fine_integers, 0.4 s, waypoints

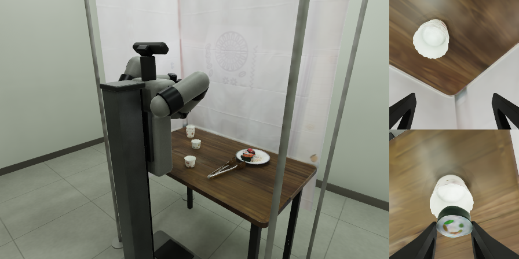R 213 356 99, 9 -3 -100, 49 87 2, 35. L 530 308 192, 11 7 -99, -58 82 0, 78. Camera -627 -767 625, 72 61 -34, 65 -76 0
21257,35614,9911,7699,29516,-93,3457,53003,30842,19163,-9153,28698,546,7787

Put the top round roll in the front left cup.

21281,35445,8826,7744,29573,-210,2395,53007,30844,19159,-9155,28696,543,7890
